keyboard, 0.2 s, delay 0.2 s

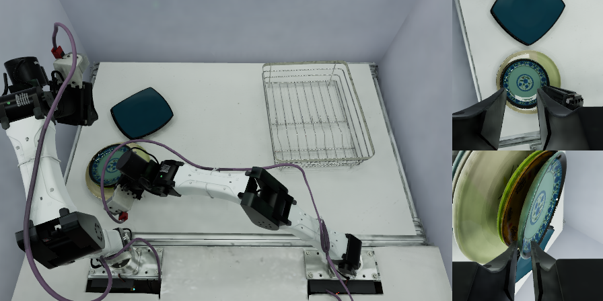R -298 868 420, -69 67 28, -62 -74 26, 15. L -355 654 476, 14 72 68, 98 0 -19, 36. Camera 962, 0 87 49, 100 0 0

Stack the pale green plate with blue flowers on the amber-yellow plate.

R> d18 r10 s5 k1 e1 l1 z3 L> x1
